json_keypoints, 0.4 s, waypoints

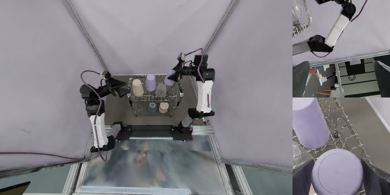R 310 -143 471, 36 89 -28, 93 -38 1, 67. L 143 147 546, 45 -89 9, -18 1 98, 92. Camera -165 14 960, 50 3 -87, 1 -100 -3
{"right": {"points": [266.2, -249.7, 504.5, 269.6, -126.6, 471.2, 349.9, -159.2, 471.7]}, "left": {"points": [89.7, 254.4, 536.0, 133.1, 147.8, 601.4, 153.3, 147.2, 491.5]}}

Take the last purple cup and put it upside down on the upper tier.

{"right": {"points": [260.3, -251.5, 501.9, 283.2, -136.5, 467.9, 325.1, -153.9, 467.5]}, "left": {"points": [90.3, 254.3, 535.6, 133.9, 147.9, 601.3, 154.2, 147.2, 491.3]}}
